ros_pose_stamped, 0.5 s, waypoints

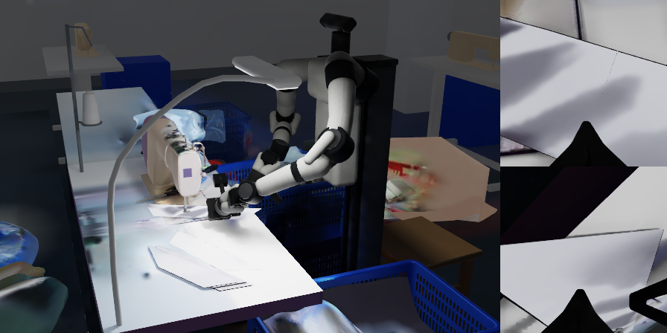R 329 -2 15, 55 11 -82, 52 73 45, 0. L 408 19 15, -6 -79 -60, -100 8 -1, 0. Camera 896 1710 819, -31 -89 -34, -94 33 0
right_pose: {position: {x: 0.3287, y: -0.0023, z: 0.0146}, orientation: {x: 0.335, y: 0.894, z: 0.158, w: 0.251}}
right_gripper: {position: 0.0000}
left_pose: {position: {x: 0.4079, y: 0.0192, z: 0.0150}, orientation: {x: 0.605, y: -0.660, z: 0.303, w: 0.326}}
left_gripper: {position: 0.0000}

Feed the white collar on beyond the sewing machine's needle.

right_pose: {position: {x: 0.3313, y: -0.0064, z: 0.0110}, orientation: {x: 0.296, y: 0.911, z: 0.168, w: 0.235}}
left_pose: {position: {x: 0.4087, y: 0.0233, z: 0.0118}, orientation: {x: 0.637, y: -0.630, z: 0.318, w: 0.309}}
